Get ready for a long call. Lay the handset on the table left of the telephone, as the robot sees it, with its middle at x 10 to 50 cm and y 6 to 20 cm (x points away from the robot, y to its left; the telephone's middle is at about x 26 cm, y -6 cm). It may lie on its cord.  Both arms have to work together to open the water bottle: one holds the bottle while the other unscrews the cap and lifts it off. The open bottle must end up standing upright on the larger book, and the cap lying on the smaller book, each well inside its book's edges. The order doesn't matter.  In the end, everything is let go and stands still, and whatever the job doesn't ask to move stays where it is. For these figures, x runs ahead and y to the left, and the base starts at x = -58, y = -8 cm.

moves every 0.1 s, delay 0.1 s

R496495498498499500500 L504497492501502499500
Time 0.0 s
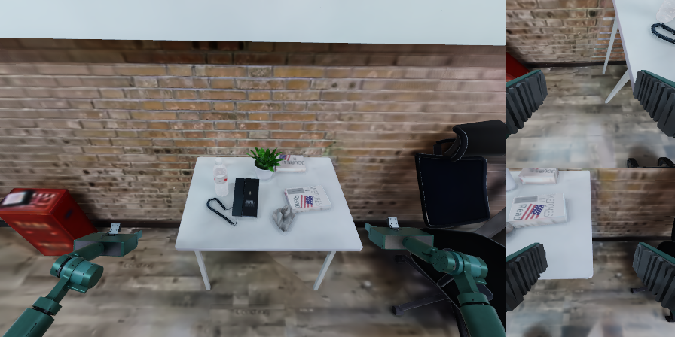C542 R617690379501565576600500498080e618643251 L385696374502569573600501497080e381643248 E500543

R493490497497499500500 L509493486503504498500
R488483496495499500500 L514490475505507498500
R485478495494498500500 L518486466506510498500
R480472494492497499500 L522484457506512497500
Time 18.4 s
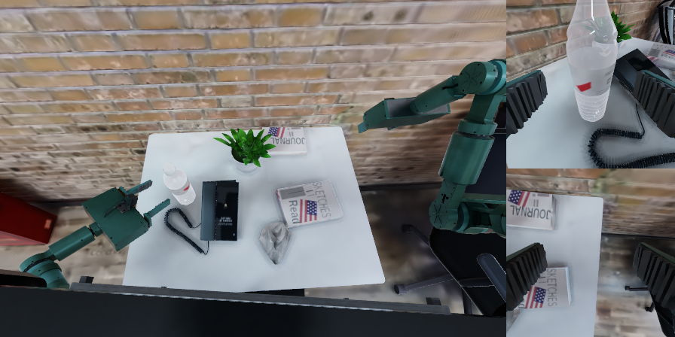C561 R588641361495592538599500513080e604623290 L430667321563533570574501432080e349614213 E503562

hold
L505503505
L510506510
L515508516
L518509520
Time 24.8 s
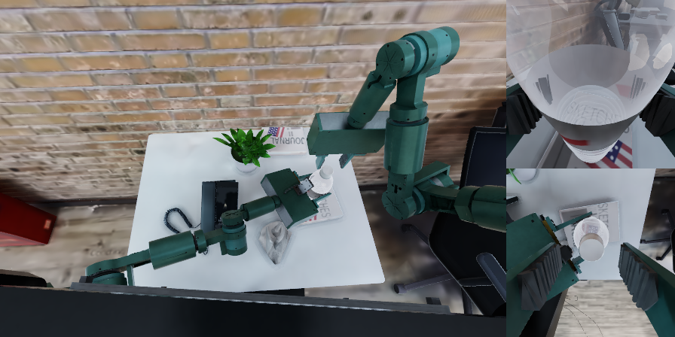C561 R548636326499600501600501505050e576613293 L551665326583534543546500411066e427629260 E503562

R501519499e513509496
R500510499500500499494e511504501
R500503500500499499494
R500501500500500500488
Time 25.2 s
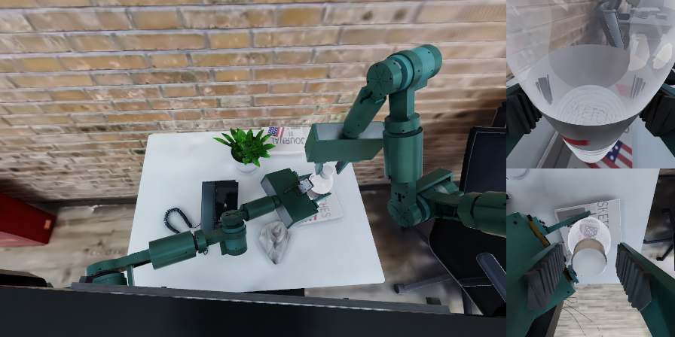C561 R548641326500600501600500504046e579616291 L551665326583534543546500411066e427629260 E503562

R501500500500500500488
R501500500500500500488
R500501500500500500488
R500501500500500500488
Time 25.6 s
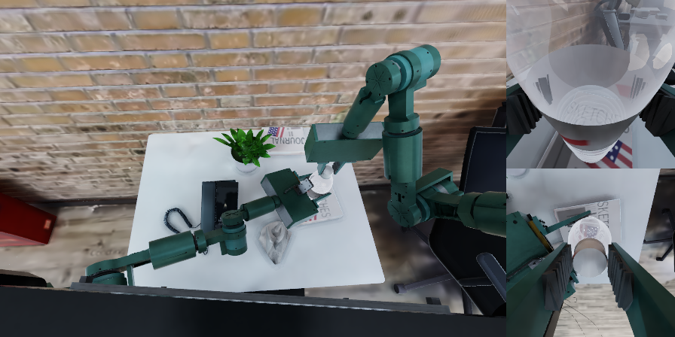C561 R548641326500600501600500505030e579616291 L551665326583534543546500411066e427629260 E503562

R500500500500500500488
R500500500500500500494
R500501500500500500494
R500501500500500500494
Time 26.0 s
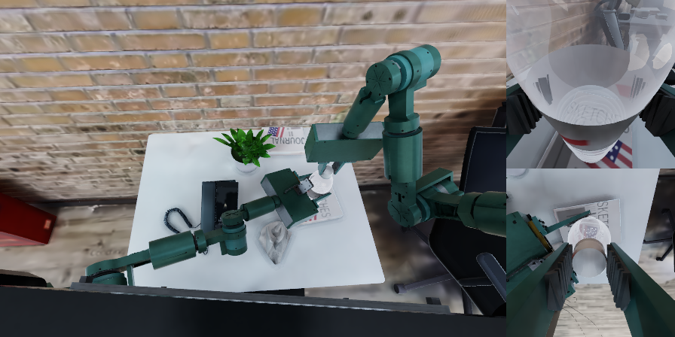C561 R548641326500600501600500505030e579616291 L551665326583534543546500411066e427629260 E503562

R500500500500500500504
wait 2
R500501500500490500500
R500501500500480500500
R499500500500468500500
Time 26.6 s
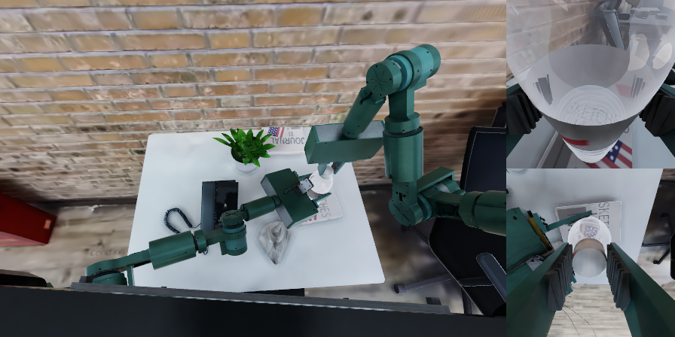C561 R548641326500600501599500514030e581616293 L551665326583534543546500411066e427629260 E503562

R500500500500459500500
R500500500500457500500
R500499500500456500500
R500498500500456500500e525487520
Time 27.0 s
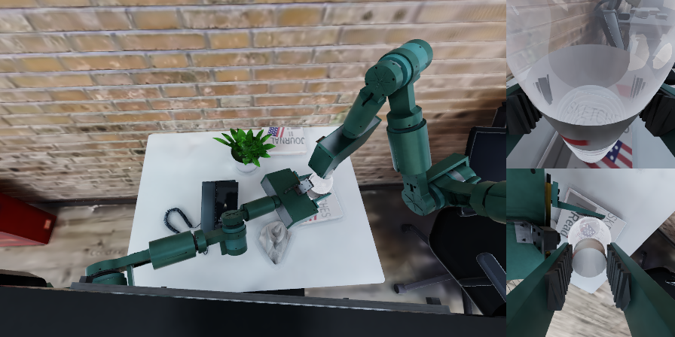C561 R548641325499600501565500576030e589613299 L552665326583534543546501411066e427629260 E503562

R501499500500458499500e524486520
R502498500500458499500
R501497500500458500500
R500497500500459500500
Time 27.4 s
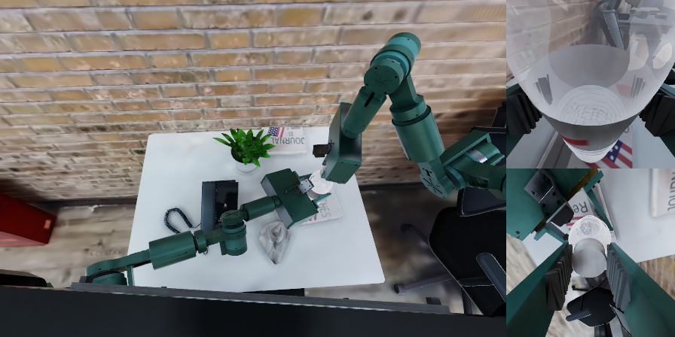C561 R548640325500600500504500600030e598608306 L552665326583534543546501411066e427629260 E503562

R501496500500460500500
R501497500500468500500
R500498500501475500500
R500499500501486500500
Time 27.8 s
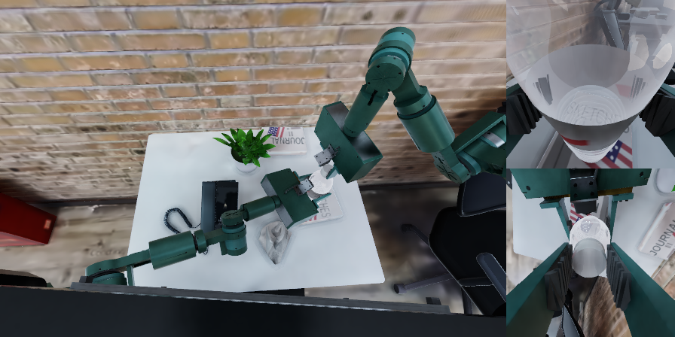C561 R548639324500600500459500591030e602603310 L552665326583534543546501411066e427629260 E503562

hold
hold
hold
R500490501
R500481501
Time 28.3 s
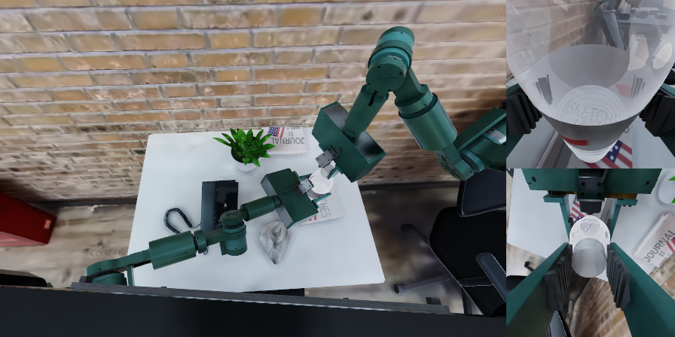C561 R548638324500600500452500587030e602602311 L552665326583534543546501411066e427629260 E503562

R499476507500505501500
R498474513500510502500
R495485526501519504500 L500501500500500500514
R493498537502526506500e504495504 L500501500500500500505e496501508
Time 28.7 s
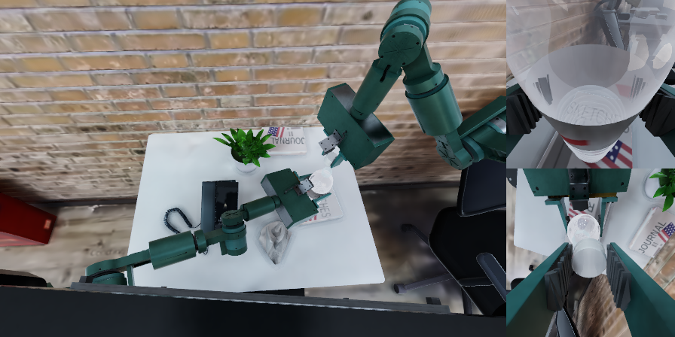C561 R547627331497600502467497594030e600597315 L551666326583534543546500411071e427629260 E503562

R493502541503529507500e504498502 L500500500500500500509e496501509
R493502543503530507500 L500500501501500501506
R493503542502530507500 L492498496
R493503542502530507500 L485495492
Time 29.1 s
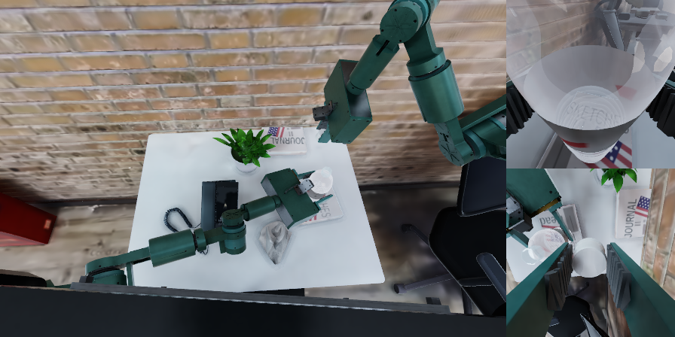C561 R544628350488599509513492599030e599596316 L551663326584533543546500411080e423630262 E503562

R493503543502531506500 L476491486
R492503542502530506500 L466489482e453512512
R492507542502530507500 L462490482502501501500e450510513
R493511543502530507500 L460491485504502502500
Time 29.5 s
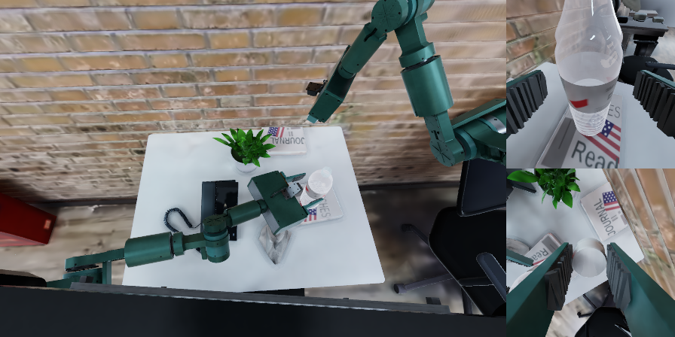C561 R541630368484597519558494582030e594596315 L538658320584533543546501411080e407634266 E503562

R493519541502529506500 L454493494510506505500
R493527540502528506500 L448495501516509507500
R494537532502522505500 L443499506521511508500e434492525
R495544524501517504500 L441499509524513509500
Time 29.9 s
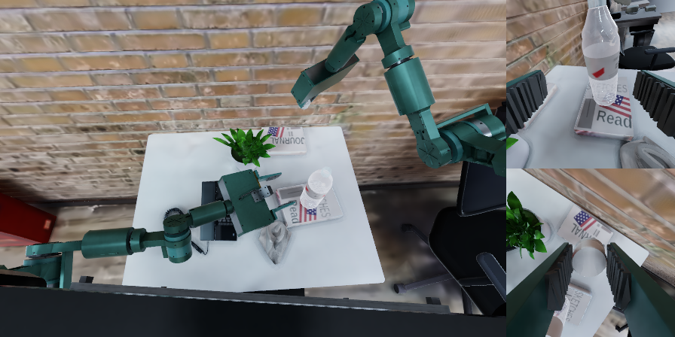C561 R538639384485595528584498555030e588596314 L520655319586532541536521409080e386633272 E503562

R497548515500510502500 L441499510524513510500
R498550509500504501500 L441499510523513510500
R499551505 L440501510524514510500
R499551502 L440501509525514510500
